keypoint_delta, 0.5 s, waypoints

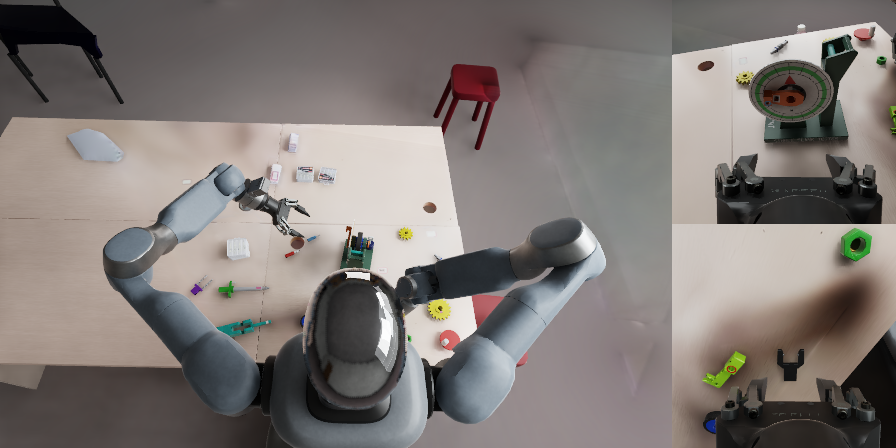R 99 1193 329, -45 87 -20, 38 -1 -92, 54. L -86 1079 647, 71 70 -8, -19 9 -98, 76. Camera 1247, 1 85 52, 100 -1 0

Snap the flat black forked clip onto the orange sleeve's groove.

R497529499502500495498500503 L500500501500500504498501495
